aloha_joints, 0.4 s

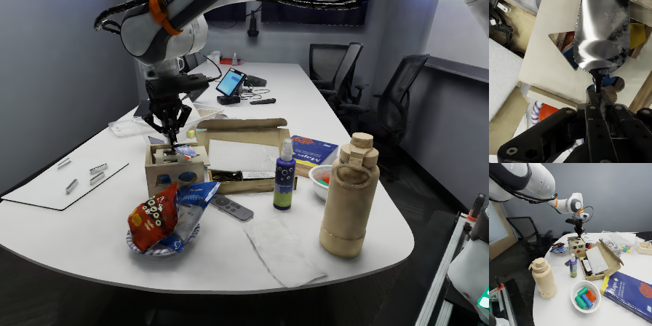R joints 29 44 -20 -78 8 118 21, 711 163 166, 0 -10 -99, 20 97 -10, 7. Camera 78 566 448, 61 -67 -43, -73 -68 2
[0.509, 0.760, -0.352, -1.353, 0.145, 2.065, 0.365, 0.08]

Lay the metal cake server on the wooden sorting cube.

[0.486, 0.815, -0.328, -1.313, 0.185, 2.086, 0.351, 0.00]
